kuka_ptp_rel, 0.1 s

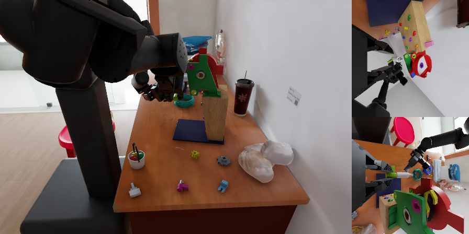R joints 117 -120 -92 -129 -54 35 11, 334 -29 203, 14 69 -71, 98 -19 0, 20. L joints 132 137 52 -87 141 -40 -80, 315 84 169, 44 -82 36, -49 12 86, 41. Camera 307 -780 552, 3 86 -51, 100 -4 -1

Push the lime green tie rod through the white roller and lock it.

R: GRIP(0.0)
L: PTP_REL {A1 -0.19, A2 0.51, A3 0.18, A4 -0.63, A5 0.08, A6 -0.77, A7 1.06}
L: GRIP(40.3)
